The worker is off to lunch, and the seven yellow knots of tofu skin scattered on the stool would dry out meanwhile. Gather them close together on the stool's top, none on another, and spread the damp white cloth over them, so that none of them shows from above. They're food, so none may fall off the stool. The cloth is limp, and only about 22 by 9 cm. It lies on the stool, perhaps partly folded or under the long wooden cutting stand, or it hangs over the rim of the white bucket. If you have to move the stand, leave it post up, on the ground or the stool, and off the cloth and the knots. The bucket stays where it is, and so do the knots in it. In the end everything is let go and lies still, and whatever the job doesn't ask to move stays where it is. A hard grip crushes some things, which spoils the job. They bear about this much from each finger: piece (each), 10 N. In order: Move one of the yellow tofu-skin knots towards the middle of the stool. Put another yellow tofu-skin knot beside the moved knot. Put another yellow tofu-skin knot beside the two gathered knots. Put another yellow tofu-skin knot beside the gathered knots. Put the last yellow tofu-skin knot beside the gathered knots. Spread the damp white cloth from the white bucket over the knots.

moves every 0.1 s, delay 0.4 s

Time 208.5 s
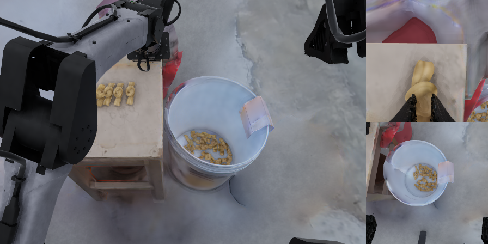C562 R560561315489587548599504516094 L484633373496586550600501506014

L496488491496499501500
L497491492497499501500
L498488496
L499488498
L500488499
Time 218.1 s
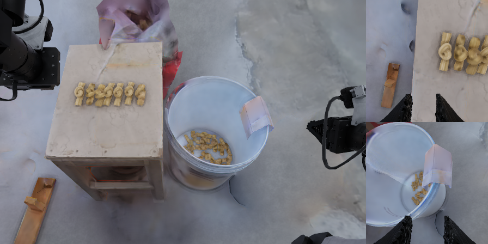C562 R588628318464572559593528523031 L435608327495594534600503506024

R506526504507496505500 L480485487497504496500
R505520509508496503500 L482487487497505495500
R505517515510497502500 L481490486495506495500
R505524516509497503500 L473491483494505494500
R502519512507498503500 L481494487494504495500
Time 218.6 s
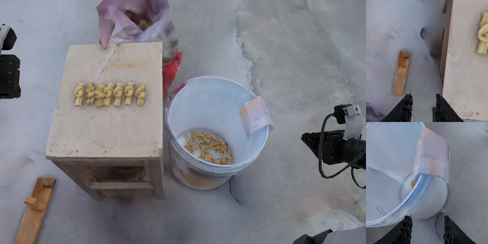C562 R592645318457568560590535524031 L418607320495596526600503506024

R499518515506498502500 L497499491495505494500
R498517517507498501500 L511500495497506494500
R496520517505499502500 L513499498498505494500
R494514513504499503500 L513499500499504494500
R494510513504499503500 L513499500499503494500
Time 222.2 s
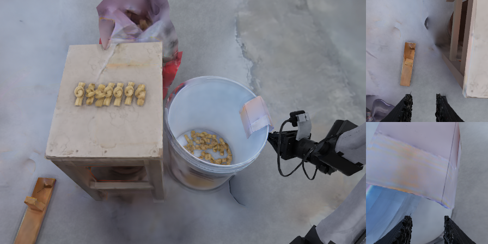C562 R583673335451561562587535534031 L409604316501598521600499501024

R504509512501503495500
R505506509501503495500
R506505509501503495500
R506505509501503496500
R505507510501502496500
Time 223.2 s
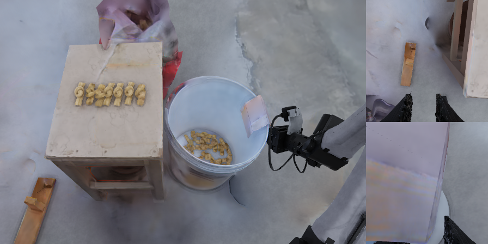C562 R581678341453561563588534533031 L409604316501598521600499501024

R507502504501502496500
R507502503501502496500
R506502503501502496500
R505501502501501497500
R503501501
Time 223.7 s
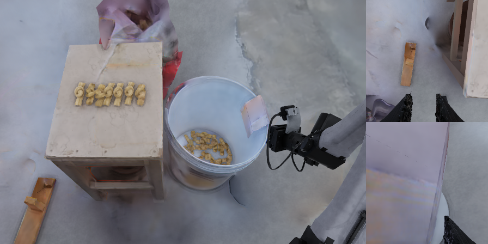C562 R581679342454562564589533533031 L409604316501598521600499501024

hold
hold
hold
hold
hold
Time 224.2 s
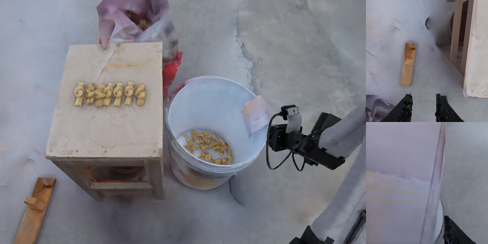C562 R582680343457563565590530532031 L409604316501598521600499501024

hold
hold
hold
hold
hold
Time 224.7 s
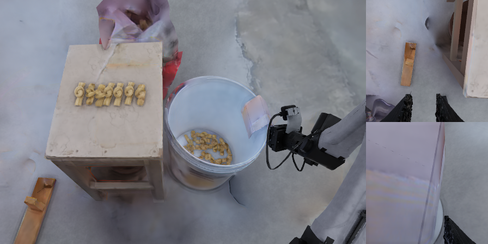C562 R582680343457563565590530532031 L409604316501598521600499501024

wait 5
R499500500500500500470
R499499500500500500470
R499499500500500500490
R500499500500500500492
R500500500500500500492
R500500500500500500492
hold
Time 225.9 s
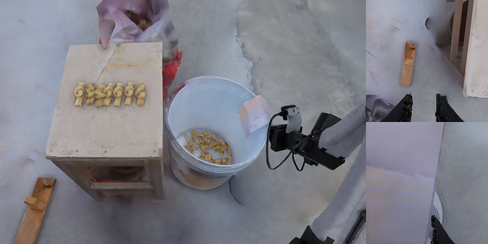C562 R582680343457563565590529532009 L409604316501598521600499501024

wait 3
R501491500
R503482500
R504474499
R504465500
R502456499501503496492
R501452497502506493492
R499452494502509491492
R501452497502511490492
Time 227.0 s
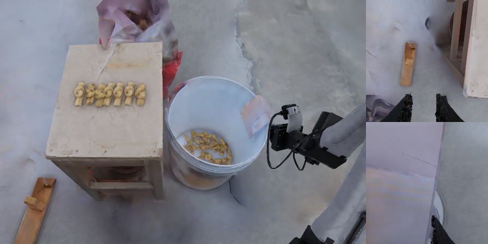C562 R582677343456563564590530532009 L409604316501598521600499501024

R497450499503511489492
R496447499504511489492
R491446496504511490492
R487447493503511491492
R483450489501511493492
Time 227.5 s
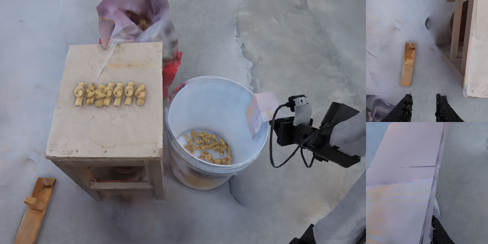C562 R580659340467565568594520527009 L409604316501598521600499501024

R482454485499511494492
R483456482498512496492
R484458478497513497492
R484458476495513498492
R485459474494514500492
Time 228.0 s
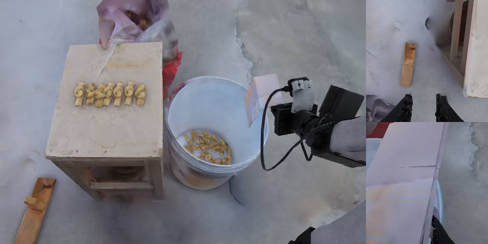C562 R573639339478563574597507524009 L409604316501598521600499501024

R485459473493514501492
R487456476494514501492
R488449479496514500492
R489447480497514500492
R497465483497513500492
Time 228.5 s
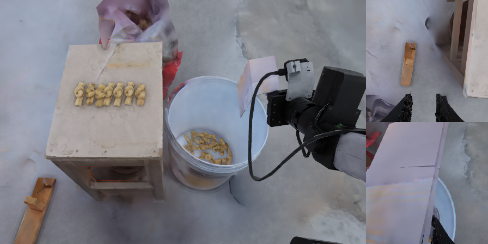C562 R562619334485563576598502518009 L409604316501598521600499501024

R506483488497512500492
R512497491497510499492
R510496494499508499492
R509491498501507499492
R508489500502506500492
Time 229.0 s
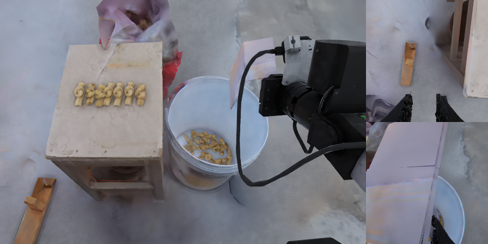C562 R553601328489564576599503512009 L409604316501598521600499501024

R506488501503505500492
R503487502504503500492
R501491502503501500492
R501495502
hold
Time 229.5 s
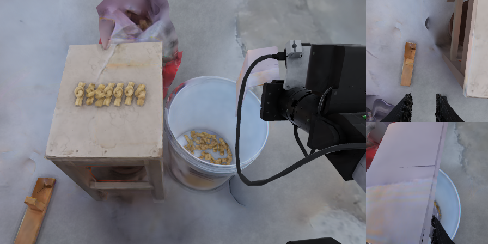C562 R555603326495568573600503505009 L409604316501598521600499501024

hold
R498501500
R498501500
hold
hold
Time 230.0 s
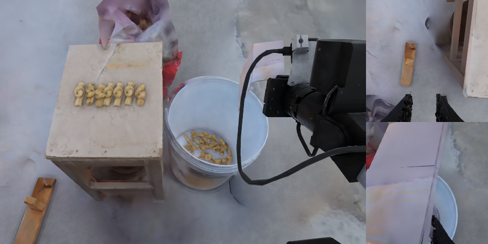C562 R556600326496566575600502503009 L409604316501598521600499501024

R486502493499498500492 L500500500500500500513
R472503487499496500492 L500500500500500499513
R463504481498495500492 L500500500500500500507
R464506477498497500492
R468510476496499500492
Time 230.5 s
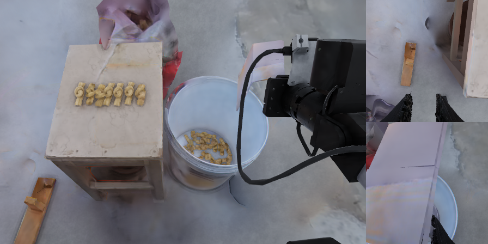C562 R555600326496566575600502504009 L409604316501598521600499501030

R470513475495500499492
R471514476495500499492
R472513477496501498492
R472512479496501498492
R470512483496502498492
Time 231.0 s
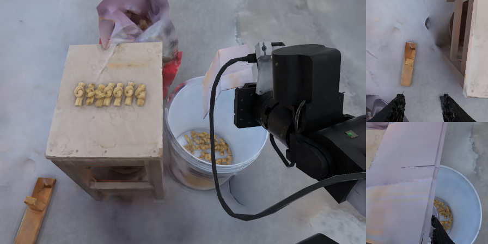C562 R538599320486566574599503516009 L409604316501598521600499501036

R469512487497503498492
R470508491498504499492
R469507494499505499492
R468507497500506499492
R472507499501506499492
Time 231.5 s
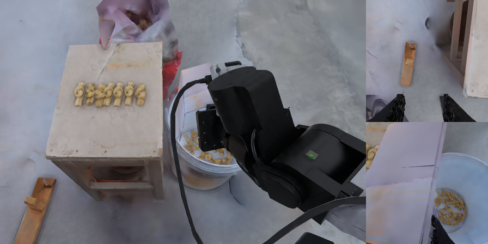C562 R519603311480570569597503525009 L409604316501598521600499501036

R471508500501506499492
R469506503502506500492
R468505504502506500492
R467506503503506500492
R465506503503505500492
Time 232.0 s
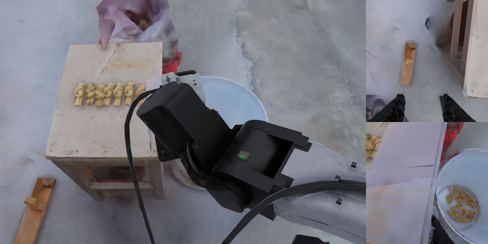C562 R505605308480572567597503526009 L409604316501598521600499501036

R468506503503505500492
R467507503503505500492
R466508503502505499492
R468509503502504499492
R482515502502504498492
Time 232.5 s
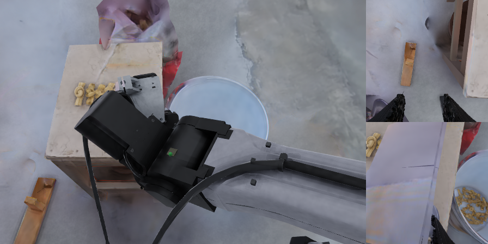C562 R488607308481572567597503524009 L409604316501598521600499501036

R497522501501504496492
R515524502502504496492
R526524502502503497492
R537525502502503497492
R543519501502502498492
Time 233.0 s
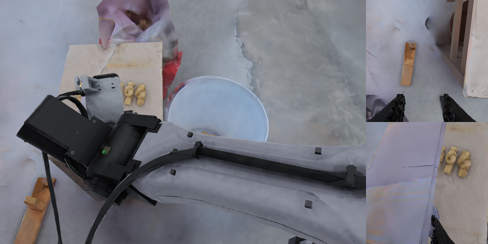C562 R476609308480571568597505523009 L409604316501598521600499501036

R540513505503501500492
R536515504
R532523502
R531528501
R526528501 L515503500
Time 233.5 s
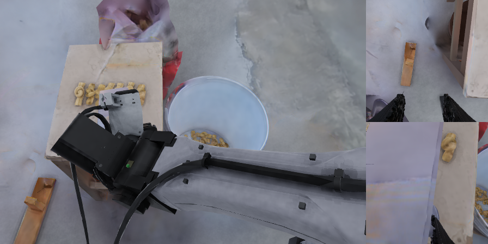C562 R487617308484571568598502520009 L409604316501598521600499501036

R521525501 L529507500
R514519501 L533508500
R514520501 L533507503
R515524500 L531506505503497501500
R516525499 L527506505503497501500
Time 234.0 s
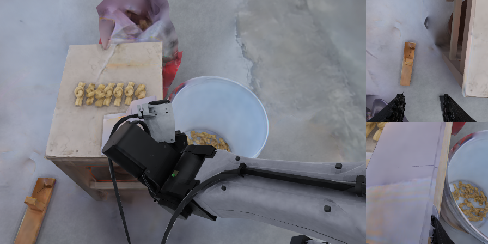C562 R498626308486572568598501520009 L412605315501598520600499500036

R515527499 L529506506503497501500
R514528499 L531507507503496501500
R513525498 L528507506503496501500
R514526497 L530508506503496501500
R514525497 L531508506504495502500
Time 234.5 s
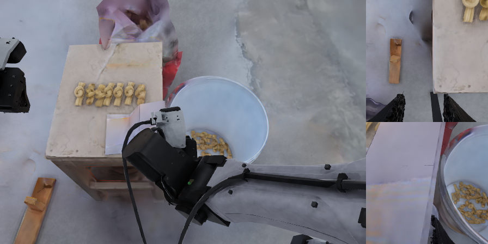C562 R502631309483570570598504520009 L428609314504598517600497496036

R515525496 L528506507504495502500
R513520496 L530506507504495501500
R510514496 L527506507504495501500
R509511496 L526507506503495501500
R511512495499500497492 L517506506503496501500
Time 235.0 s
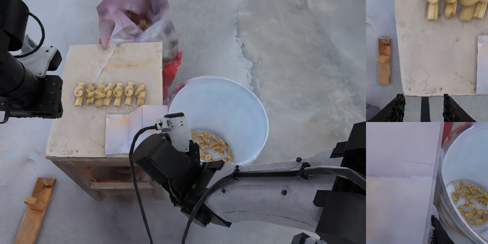C562 R504638309482569570598504521009 L443612313504599517600497494036

R512513495498500496492 L512506507503495501500
R513513494498500496492 L510507507502495502500
R511511495498500496492 L512508506502496502500
R507507497 L512508506501497501500
R502502499 L508509506501497501500
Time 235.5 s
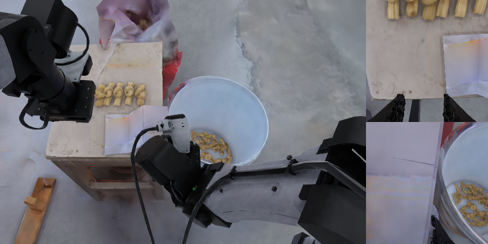C562 R504639309481569570598505521009 L455614313504598518600497495036

L506510506500497502500
L507511506500497502500
L507512506
L507512506
L503511506
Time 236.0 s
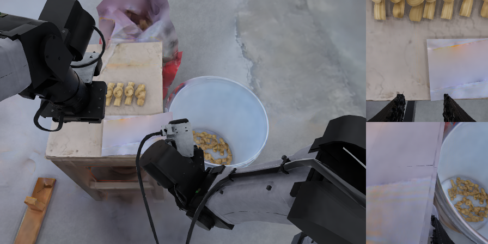C562 R506642308484570569598502521009 L460614313503598520600497496036

L501510506
L498510507
L498510507
L498510507
L498510507
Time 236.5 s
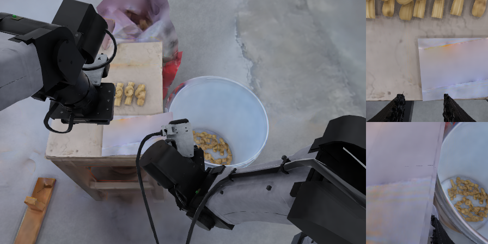C562 R507642308484570569598502521009 L463614313503598520600497497036

L499508505
L499504504
L500500503
L500500501
hold
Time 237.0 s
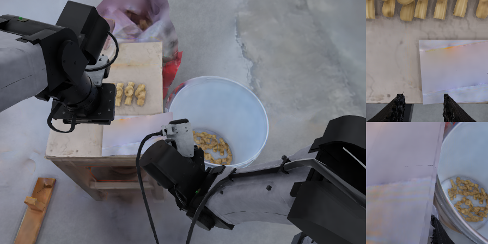C562 R507642308484570569598502521009 L463617314502598519600499498036

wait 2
L500514497500499500500
L500526494500497500500
L500530492499496500500
L500528495
L501521502
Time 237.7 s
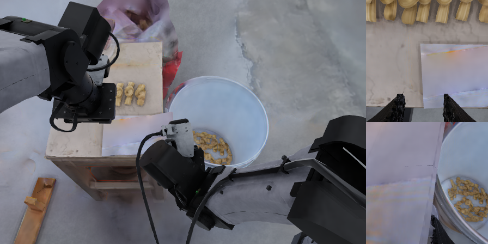C562 R507642308484570569598502521009 L463617315501598520600499499036

L500519503
L500517502
L500515501
L500510500
L500509499
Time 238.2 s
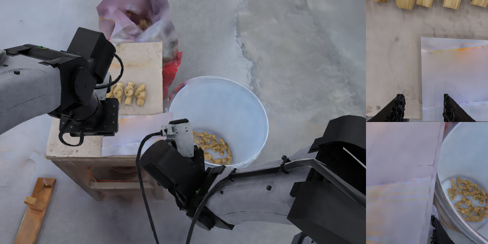C562 R507642308484570569598502521009 L462628313500598519600499502036

L499509499
L499511498
L499512497
L499510497
L499507497
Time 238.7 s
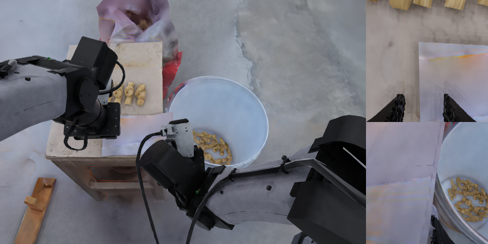C562 R507642308484570569598502521009 L463631313501598520600499502036

L499504498
L499503497
L499503497
L499504497
L499503496
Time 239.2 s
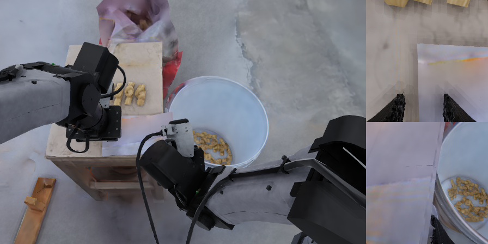C562 R507642308484570569598502521009 L463634313501598520600499502036

L499503496
L499503496
L499503497
L499503497
L499503497
L499503496
L499503497
L499503497499500500464
L499503496499500500464
L495503495499499502485
L499503495498500500493
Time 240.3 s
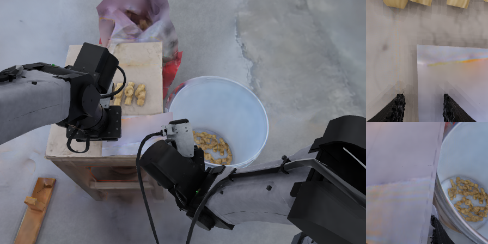C562 R507642308484570569598502521009 L463634314501598521600499502036

L499503495498500499493
L499503495498500500493
L499501496
L500499496
L499498497
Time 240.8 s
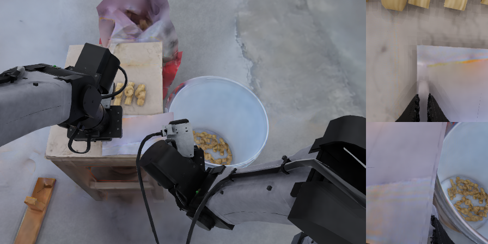C562 R507642308484571569598502521009 L463634314500598522600499502008

L500496498
L499496498
L500496499
L500496500
L500496500
L499496500
L499496500
L500496500
L500496500
L500496500
L500496500
L501497500
L501498500
L501499501
L502499501
L501499501
hold
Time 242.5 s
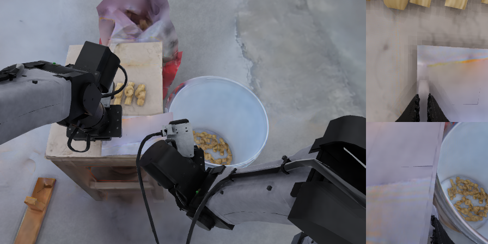C562 R507642308484571569598502521009 L463633314500598521600500502008

hold
hold
R500500501500500500514
R500500501500500500513
R500500501500500500511
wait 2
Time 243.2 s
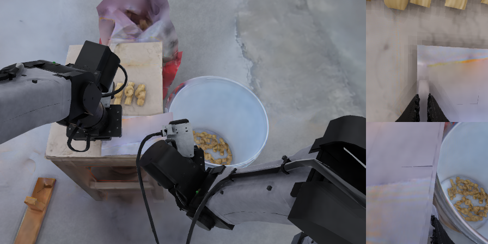C562 R507642308484571569598502521011 L463633314500598521600500502008

hold
R502494493
R504487487
R506482480
R510482476
R511483480494502496500
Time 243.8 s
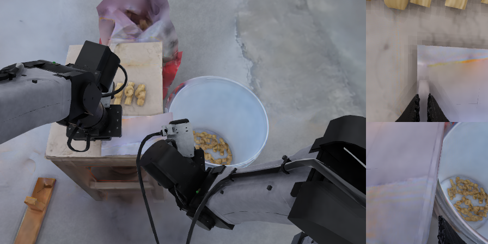C562 R507642308484571569598502521021 L463633314500598521600500502008

R512482486488504493500
R506478495482506492500 L492499501
R497472500477506493500 L483499502
R494476504473506493500 L476499502
R494485502470506492500 L474499501
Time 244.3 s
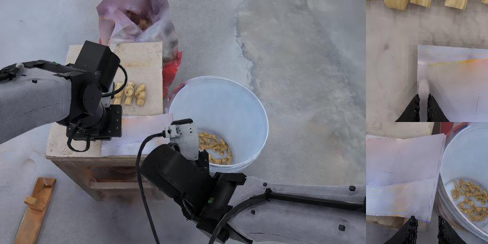C562 R507632303481570569597505522021 L463633314500598521600500502008

R490499503468505490500 L476500499500503499493
R486507505467504490500 L477500497500504499493
R491510498473503492500 L477500496
R490509499475503493500 L471500495500501504493
R490508499476503493500 L466500493500499507493
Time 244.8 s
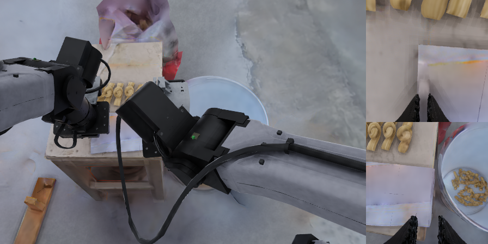C562 R501617311487582555599508512021 L456633315501598520600499504008

R486507504477503494500 L462501492499499508493
R493508499482503495500 L462501491499498511493
R502510488486502495500 L456502491499498513493
R506511484489501495500 L451502491499497514493
R504510487491501496500 L447502491499497515493
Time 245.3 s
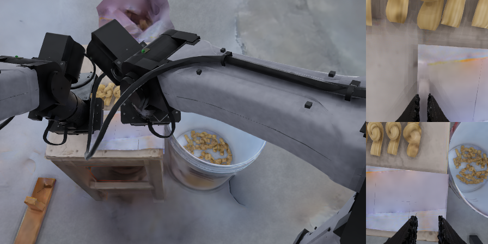C562 R493616319493594533600505507021 L456633317512597521599488498008

R502509490493501497500 L447503490498496517493
R501508492494501497500 L444504490498496520493
R500507494495501498500 L441504489498496522493
R499505496497501499500 L438505489498495522493
R499502497 L436505489498495523493
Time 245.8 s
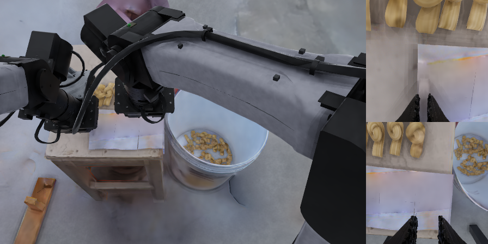C562 R492616320496597524600503505021 L455632318521595522598479496008

L433506489498495524493
L432507489497494526493
L433507489497494527493
L433508489497493528493
L433508489497493529493
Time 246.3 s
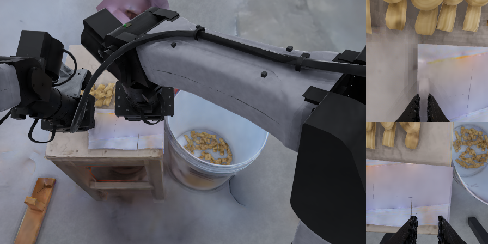C562 R493618318498598520600501503021 L455632318526594522597475494008

L433508489497493529493
L433508488497493529493
L433508488497493529493
L433508489497493529493
L433509488496493529493
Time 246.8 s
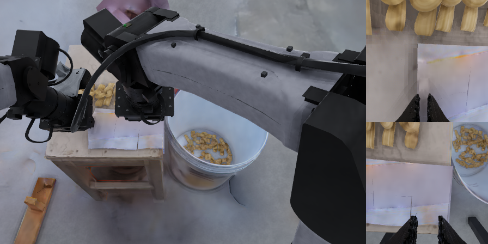C562 R493618318498598520600501503021 L455631318528593523596473493008

L433509488496492529493
L433509488496492529493
L433509488496492529493
L433509488496492529493
L433509488496492529493
R500500500 L500500500500500500493
hold
L497500500
L495501500
L495501500
R515497501500500500515 L502491498500499499493
R530493501500500500515 L508481497499500496493
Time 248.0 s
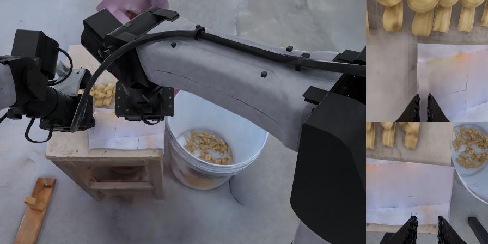C562 R493618318498598520600501503021 L455631318529593523596472492008

R535492500500499500507 L511476496499500495493
R538486501 L518466495499500492493
R534484500501497502500 L525458492499501489493
R523488498501496501500 L522463493500501490493
R513493497500496501500 L525462493500501489493
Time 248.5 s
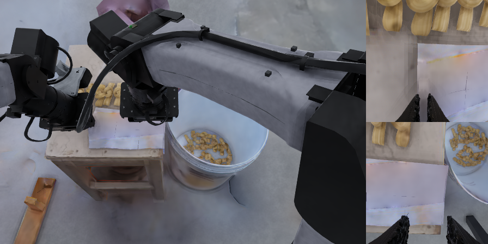C562 R497619318500598519600500502036 L455630318529593522596472493008

R505497495500496501500 L527463492500501489493
R503498495499497501500 L528458494500501489493
R503498495 L529453495501501489493
R503497496 L522454495501501491493
R504497496 L515458493500500492493
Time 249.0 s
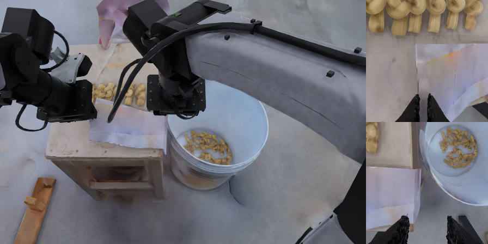C562 R507615320499598520600500501036 L459620318535591521594466493008

R503497498 L502465492499500495493
R501498500 L493470491499500496493
L482478490500500498493
L472486490501500500493
R501501500 L470495491501501503493
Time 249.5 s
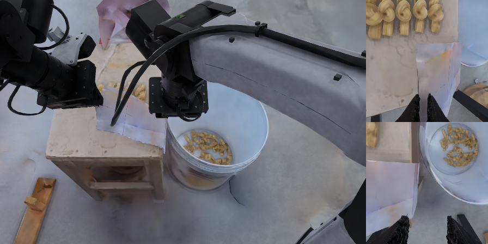C562 R508615318498598520600501503036 L464607319541589521591460491008

L470500492502502505493
L472510493502501509493
L471520494502500512493
L473530493501500515493
R501500501 L474534495501499516493
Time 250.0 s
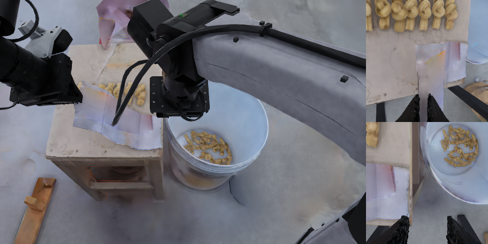C562 R508615318498598519600502504036 L454605317539590520592462496008

R499500501 L476533500503499517493
R498501500 L477533503504498517493
R487503499 L479535504504498517493
R478505499 L482535505504498517493
R479505500 L487527506503498513493
